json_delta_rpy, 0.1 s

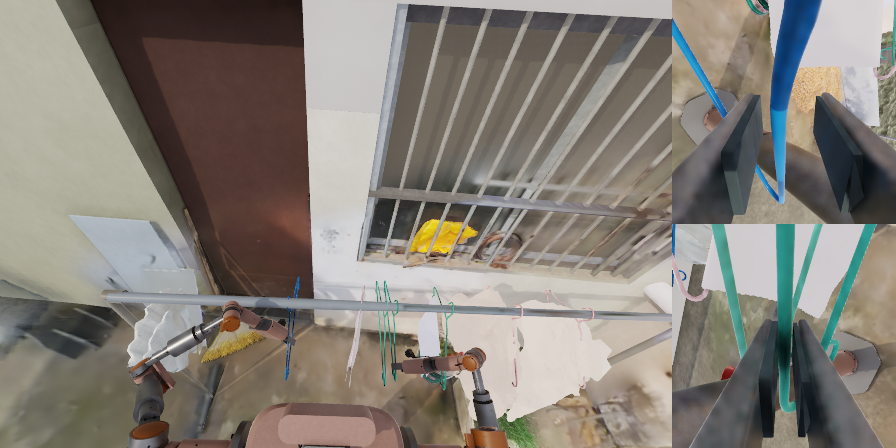R 327 -270 1320, 17 69 -70, 31 -71 -63, 7. L 402 148 1349, -6 -64 -76, -34 -70 62, 26. Camera -49 -1 2470, 71 -2 -71, 1 -100 4

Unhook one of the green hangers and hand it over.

{"right": {"grip": 0.00}, "left": {"rotation": {"roll": 0.0, "pitch": -0.1, "yaw": -0.1}}}
